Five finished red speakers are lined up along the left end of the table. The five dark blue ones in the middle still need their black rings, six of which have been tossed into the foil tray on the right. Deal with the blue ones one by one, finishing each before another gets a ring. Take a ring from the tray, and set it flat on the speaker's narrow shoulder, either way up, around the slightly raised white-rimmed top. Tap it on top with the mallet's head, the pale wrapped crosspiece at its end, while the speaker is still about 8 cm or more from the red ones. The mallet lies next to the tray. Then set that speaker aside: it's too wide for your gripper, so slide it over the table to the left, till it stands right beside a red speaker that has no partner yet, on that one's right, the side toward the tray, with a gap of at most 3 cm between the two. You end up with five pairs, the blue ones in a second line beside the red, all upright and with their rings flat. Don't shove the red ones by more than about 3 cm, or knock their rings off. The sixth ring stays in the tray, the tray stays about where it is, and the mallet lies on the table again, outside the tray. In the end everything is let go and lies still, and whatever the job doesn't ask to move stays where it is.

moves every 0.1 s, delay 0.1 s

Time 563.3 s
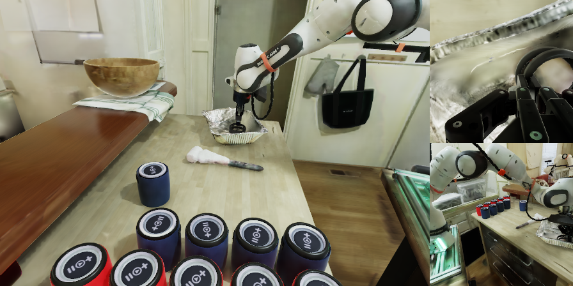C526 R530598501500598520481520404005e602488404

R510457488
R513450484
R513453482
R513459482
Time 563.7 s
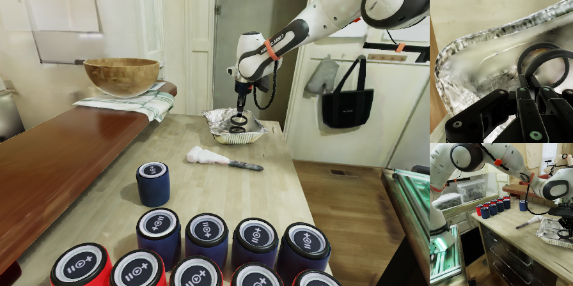C526 R531586500500598521481520404005e604480401

R510475485
R507489489
R505498493
R503503495
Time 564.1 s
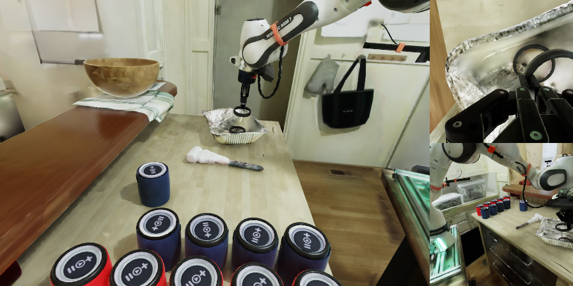C526 R533578497500598520481520404005e606473398

R502503497
R501501498
hold
hold
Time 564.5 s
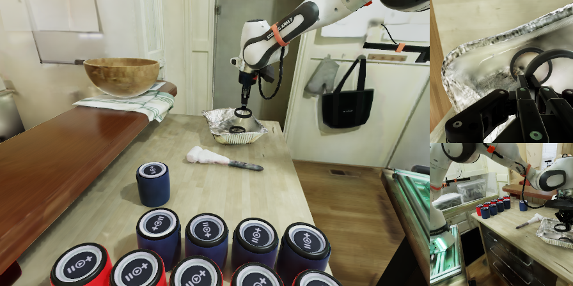C526 R534580496501598519482519404005e606473398

hold
hold
hold
hold
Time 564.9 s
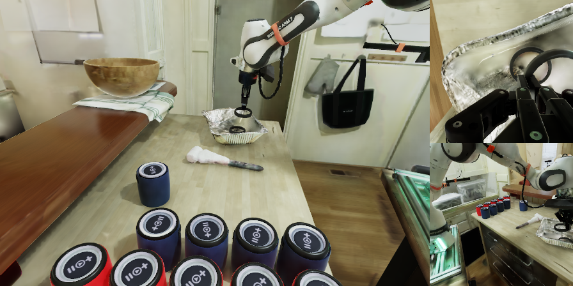C526 R534579495500598519482519404005e606472397

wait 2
R493494492
R487488482
R480483471499500501496
R477481463
R477480459
R485485467498502499496
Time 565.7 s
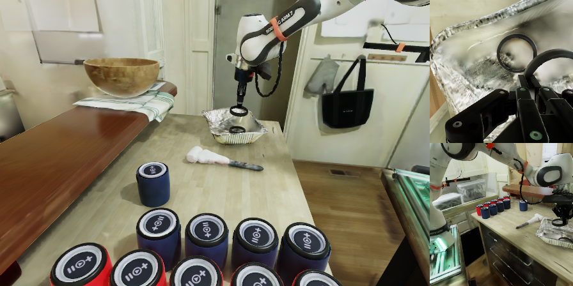C526 R526574487498598519484519403005e606469394

R486489466498503499496
R486493466497503499496
R483496462497503499496
R486497469498503499496
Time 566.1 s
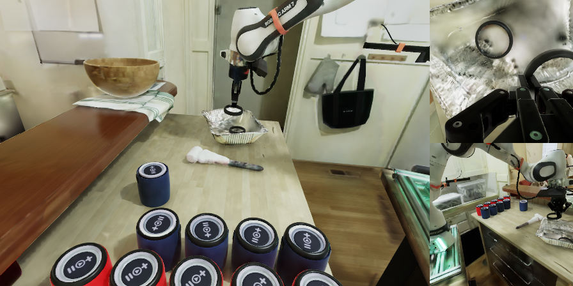C526 R520571476498598517484517403004e605466390

R484498467498503499496
R483498466498503498496
R481499462498503498496
R484499469498503499496
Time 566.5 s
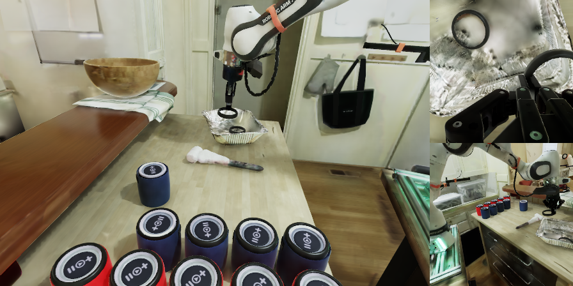C526 R513571466498599515484515402004e603465386

R484499468499503499496
R484499468498503499496
R481498464498503499496
R485498471499503498496
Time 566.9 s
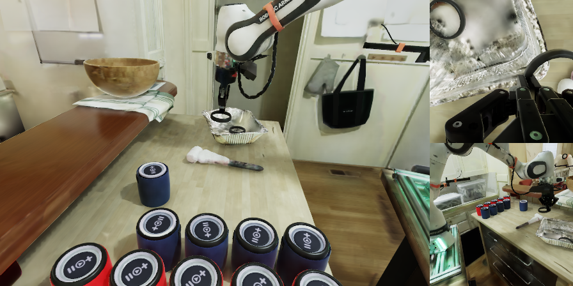C526 R506571455497599514484513402004e601464383

R483498469499503498496
R482498468499503498496
R480499465498503499496
R483498472499503499496
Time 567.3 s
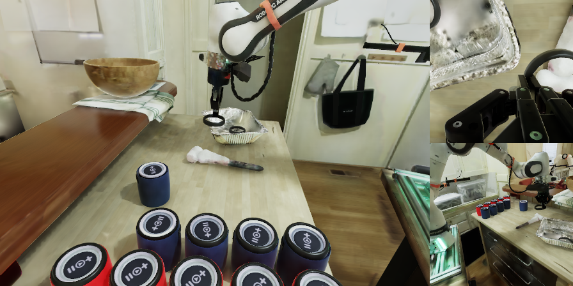C526 R500571444497599512484511402004e599464380

R482498472499503499496
R481498471499503498496
R478498467498503498496
R480498473499503498496
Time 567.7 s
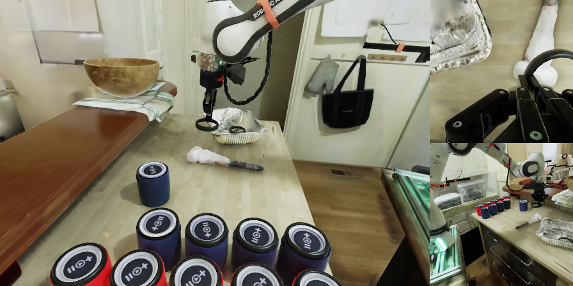C526 R495571434497599510484510402004e598464377

R477498473499503499496
R475499473499503499496
R472500470499503499496
R475501476499503499496
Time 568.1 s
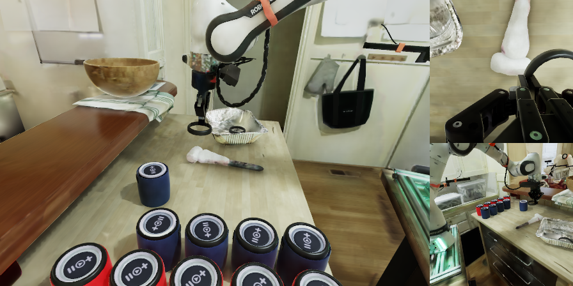C526 R489570423497600509484508402004e596464374

R473503475499503499496
R471505474498504499496
R468506471498504499496
R472506477498504499496
